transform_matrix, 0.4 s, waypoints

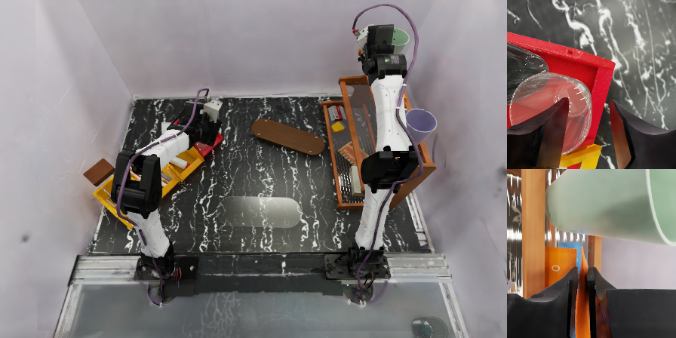R 527 -403 332, 71 -46 -53, 3 -74 67, 11. L 473 189 91, 68 -22 -70, -41 -90 -12, 41. Camera -176 2 947, 50 2 -86, 0 -100 -2
right matrix: 0.699 0.025 0.714 0.527 0.495 -0.739 -0.458 -0.403 0.516 0.674 -0.529 0.332; gripper: 0.011
left matrix: 0.605 -0.411 0.682 0.473 -0.370 -0.903 -0.216 0.189 0.705 -0.122 -0.699 0.091; gripper: 0.041

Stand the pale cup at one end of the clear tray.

right matrix: 0.702 0.023 0.712 0.528 0.492 -0.738 -0.462 -0.403 0.515 0.674 -0.529 0.331; gripper: 0.000
left matrix: 0.606 -0.413 0.679 0.473 -0.369 -0.903 -0.220 0.189 0.704 -0.117 -0.700 0.090; gripper: 0.035
